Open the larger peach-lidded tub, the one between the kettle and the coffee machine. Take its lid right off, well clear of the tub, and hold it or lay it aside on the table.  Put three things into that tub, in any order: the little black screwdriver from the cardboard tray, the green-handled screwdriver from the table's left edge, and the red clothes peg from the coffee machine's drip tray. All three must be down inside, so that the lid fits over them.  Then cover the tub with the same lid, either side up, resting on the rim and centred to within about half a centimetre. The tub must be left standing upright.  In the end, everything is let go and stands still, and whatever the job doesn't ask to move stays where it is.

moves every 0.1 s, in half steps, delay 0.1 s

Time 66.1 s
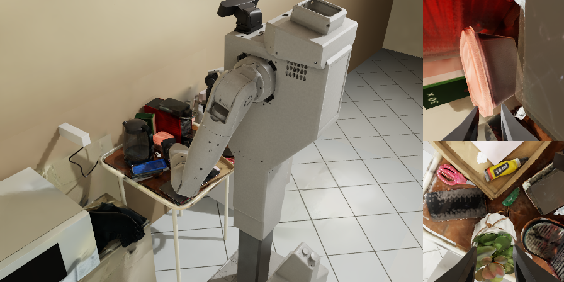C535 R499789714498598482401501513036e607720725 L438819706462539584510592462022e481761560 E488565

L520470449
L522470437
L520468439
L516472453
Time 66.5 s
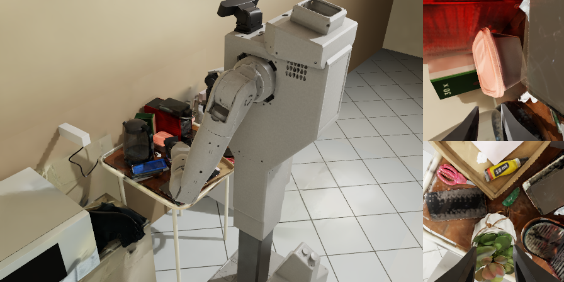C535 R499789714498598482401501513036e607720725 L443813698463539584511592462022e481761550 E488565

L510478467
L503488481
L501496490
L498498496
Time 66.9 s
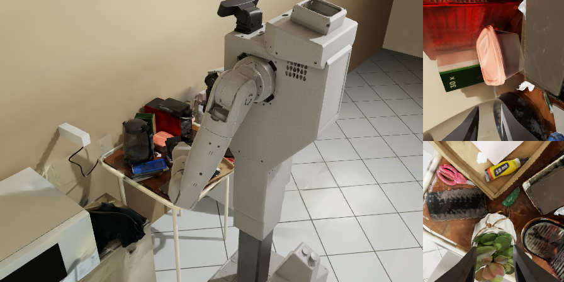C535 R499789714498598482401501513036e607720725 L445809693463539584511592462022e480761543 E488565

L497498497
L497498497
L497498497
hold
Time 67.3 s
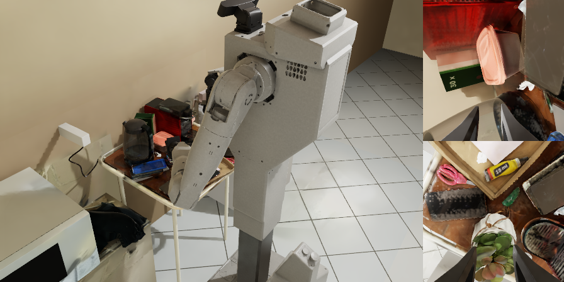C535 R499789714498598482401501513036e607720725 L445809693463539584511592462022e480761543 E488565

hold
hold
hold
hold
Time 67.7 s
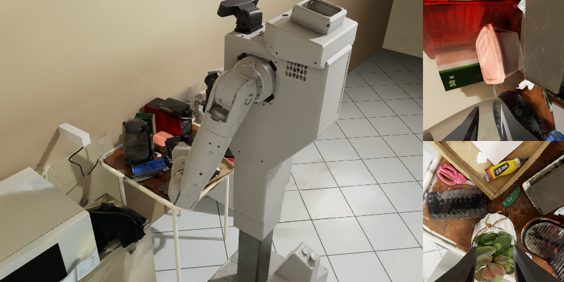C535 R499789714498598482401501513036e607720725 L445809693462539584511592462022e480760543 E488565

hold
hold
hold
hold
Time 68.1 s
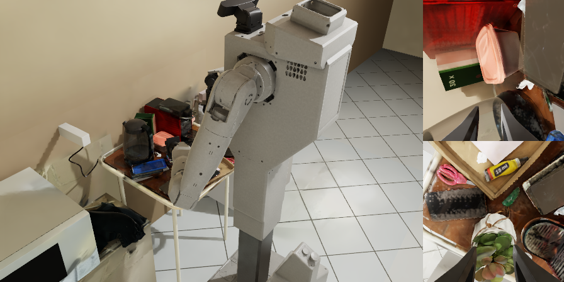C535 R499789714498598482401501513036e607720725 L445809693462539584511592462022e480760543 E488565

done
